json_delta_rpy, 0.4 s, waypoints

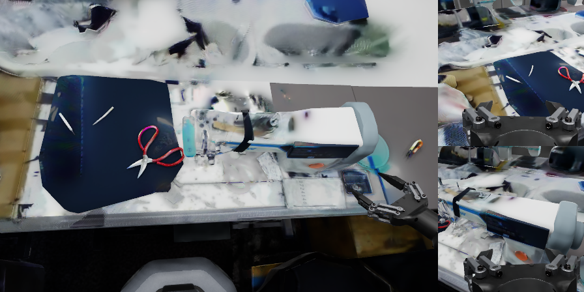R 303 -438 247, 75 32 -58, 40 -92 2, 90. L 297 442 246, 75 -32 -58, -39 -92 1, 90. Camera 152 3 829, 39 -15 -91, -7 -99 14

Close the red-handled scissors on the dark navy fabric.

{"left": {"position": {"x": 21.8, "y": -39.3, "z": -29.3}, "rotation": {"roll": 0.7, "pitch": -0.3, "yaw": -3.0}}}
